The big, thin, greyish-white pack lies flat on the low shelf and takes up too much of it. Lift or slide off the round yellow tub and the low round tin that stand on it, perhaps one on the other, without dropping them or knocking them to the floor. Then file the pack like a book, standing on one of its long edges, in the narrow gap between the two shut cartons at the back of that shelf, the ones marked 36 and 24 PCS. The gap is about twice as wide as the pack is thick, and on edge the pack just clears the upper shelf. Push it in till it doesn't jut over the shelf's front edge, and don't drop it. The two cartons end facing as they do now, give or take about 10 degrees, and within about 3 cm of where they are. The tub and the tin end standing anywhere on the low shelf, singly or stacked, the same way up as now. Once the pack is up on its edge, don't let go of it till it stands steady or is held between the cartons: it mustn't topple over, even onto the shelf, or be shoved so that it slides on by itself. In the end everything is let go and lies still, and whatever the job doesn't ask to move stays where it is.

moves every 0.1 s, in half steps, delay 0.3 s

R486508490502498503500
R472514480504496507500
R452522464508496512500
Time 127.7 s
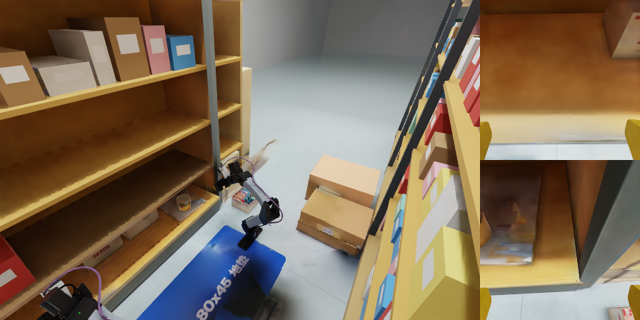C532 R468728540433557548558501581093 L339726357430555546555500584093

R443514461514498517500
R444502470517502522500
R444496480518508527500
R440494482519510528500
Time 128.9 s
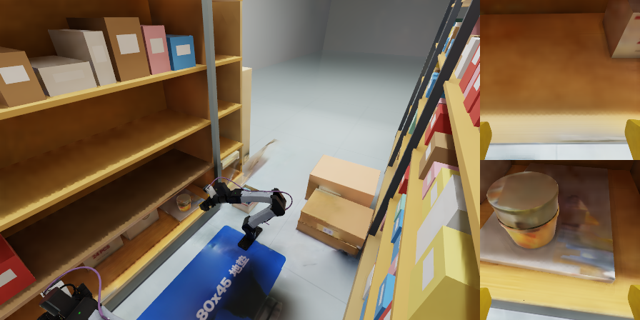C532 R443747517419544539543499590093 L339726357430555546555500584093

R461484488507506524500
R467482493505506523500
R477476498504506521500
R481476500505506518500
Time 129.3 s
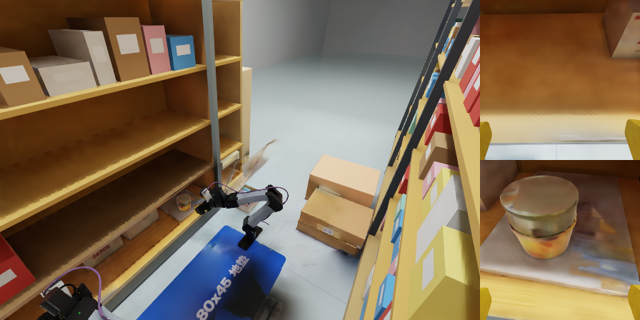C532 R436749514417538541543498590093 L339726357430555546555500584093

R483480499504506517500
R482486495504506514500
R485490496504506514500
R485490496504504514500
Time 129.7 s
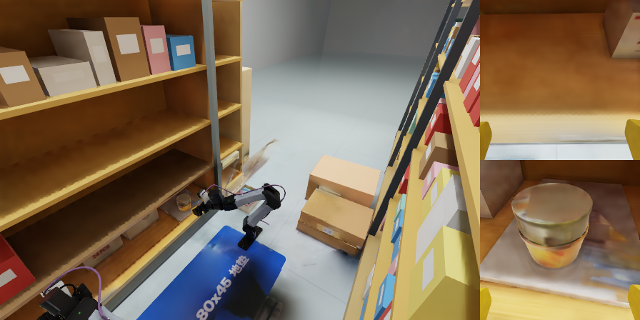C532 R432749513415533541543499590093 L339726357430555546555500584093

R487488499502506513500
R491484501503506512500
R495482503502506511500
R496482505502506511500
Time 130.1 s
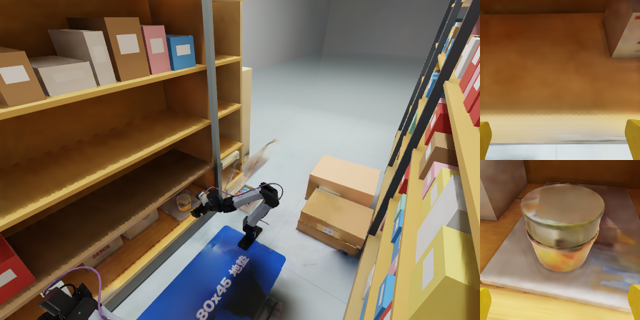C532 R430751511414531541543498590093 L339726357430555546555500584093

R499486506501504509500
R499488506500504507500
R499490503502504506500
R499492503
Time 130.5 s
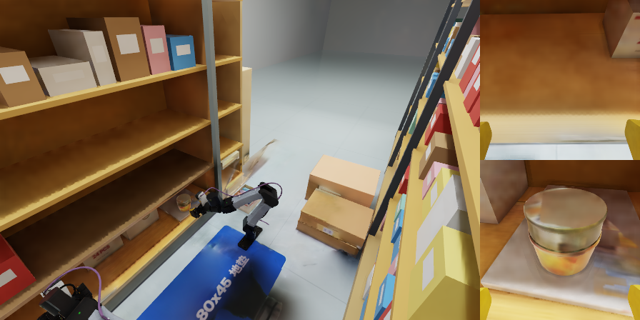C532 R430750511414529542544499590093 L339726357430555546555500584093

hold
hold
hold
R500504500
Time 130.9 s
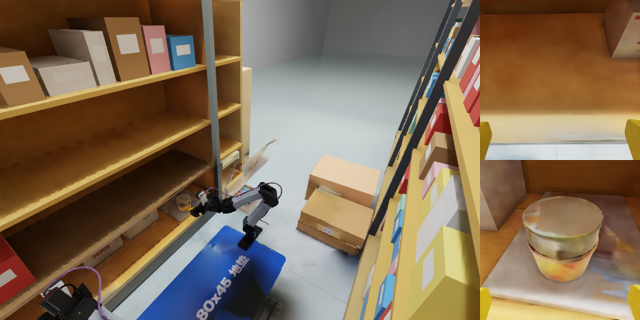C532 R429748511414526544545499589093 L339726357430555546555500584093

hold
hold
hold
hold
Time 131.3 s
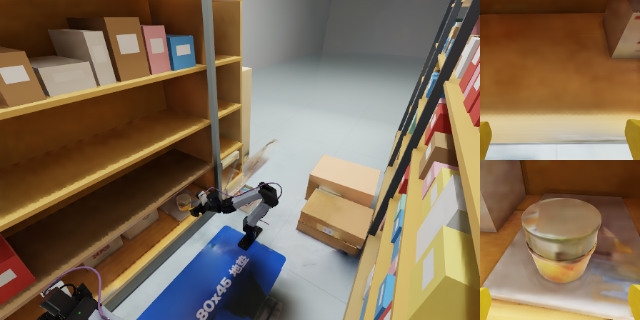C532 R429748512414526544545499589093 L339726357430555546555500584093

R486506507
R472510516
R453514526
R439506535
R432490531498494508500
R426470525500492514500
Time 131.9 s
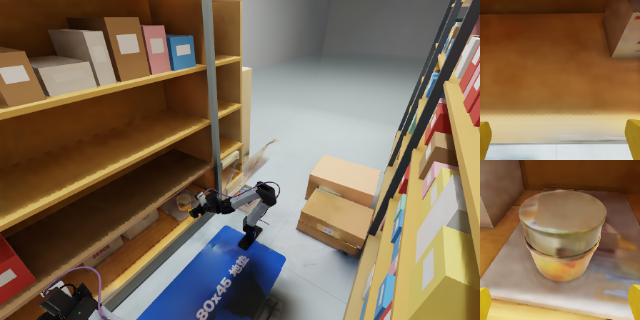C532 R427752513415528545546498589093 L339726357430555546555500584093

R427460520501490516500
R431462519503490515500
R447466514503492512500
R454468511503492512500
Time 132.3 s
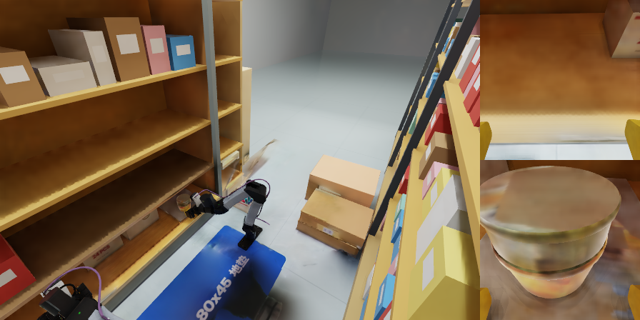C532 R419758519417532546548498587093 L339726357430555546555500584093

R459470510502492511500
R460470512504492509500
R468470509503494508500
R476468504503494508500
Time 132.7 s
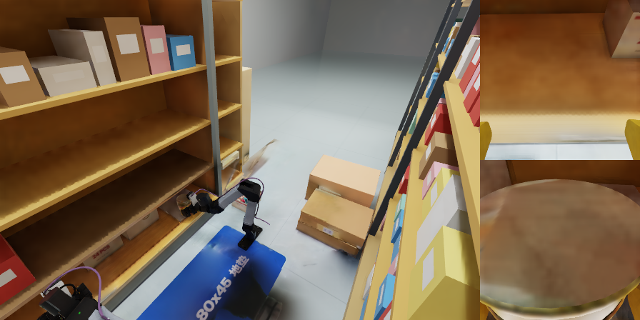C532 R413759521416530546548499588093 L339726357430555546555500584093

R479468502503494508500
R482470502503494508500
R482470502503494508495
R482472502502494506495
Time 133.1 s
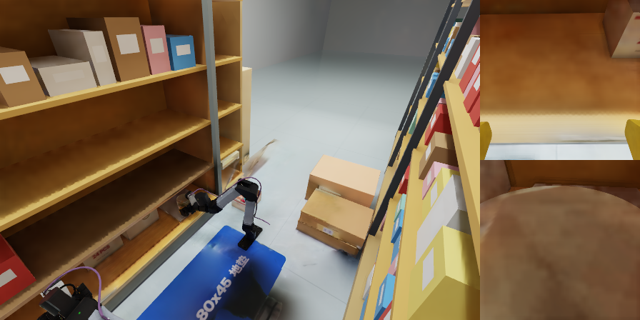C532 R411759522416530546548499588093 L339726357430555546555500584093

R485476503502494506494
R491486501502496503494
R496498498502498499494
R498498497500498500495
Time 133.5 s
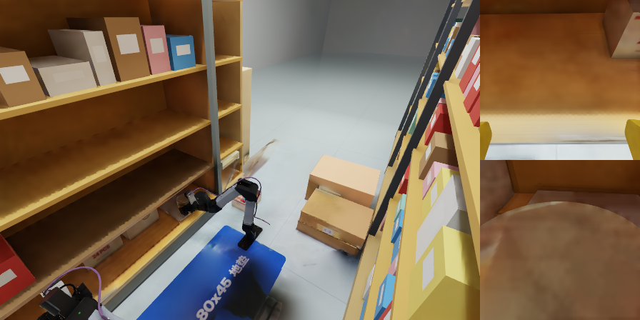C532 R409755523415527544546500589087 L339726357430555546555500584093

R499498498500498500495
R499490498500500500507
R499482498
R499474498
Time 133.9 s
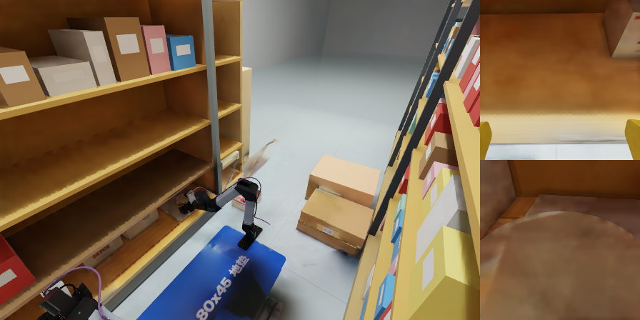C532 R409755523414527544545500589087 L339726357430555546555500584093

R500468500
R502470499
R503472498
R504472499
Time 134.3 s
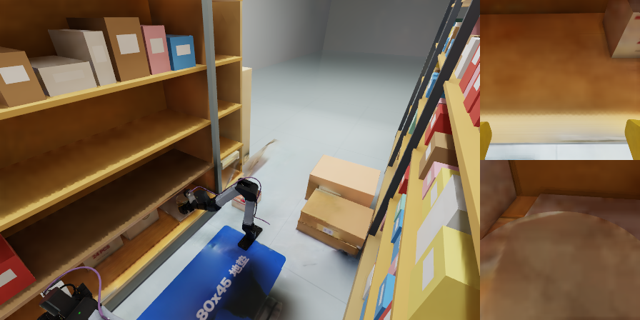C532 R408755523415529543545499589087 L339726357430555546555500584093

R504472499502500506500
R504470499502500506500
R504472499500500507500
R504472499500500507500
